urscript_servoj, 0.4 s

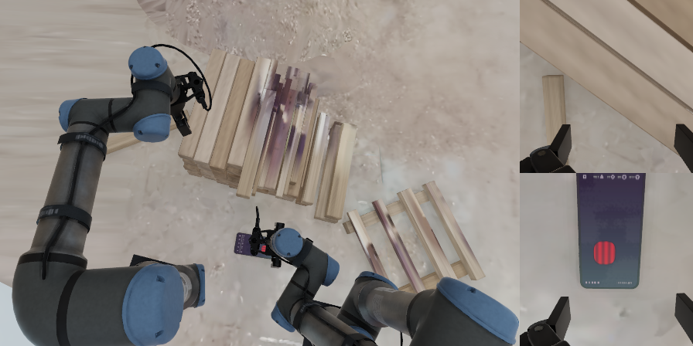R joints -20 -93 -150 -27 91 -28, 225 -71 93, 0 1 -100, 99 14 0, 88. L joints -72 -91 -106 -71 86 70, 514 313 328, 4 -6 -100, -80 -60 0, 87. Camera 167 33 1233, 26 1 -97, 24 -97 5
servoj([-0.3485, -1.6146, -2.6214, -0.4642, 1.5807, -0.4937]) # right
rq_move(0) # right
servoj([-1.2650, -1.5930, -1.8432, -1.2477, 1.4932, 1.2189]) # left
rq_move(1) # left

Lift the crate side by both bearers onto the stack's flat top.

servoj([-0.6488, -1.2390, -2.6618, -0.7835, 1.6156, -0.8859]) # right
servoj([-1.5068, -1.5890, -1.8661, -1.1856, 1.4734, 0.9751]) # left
rq_move(0) # left
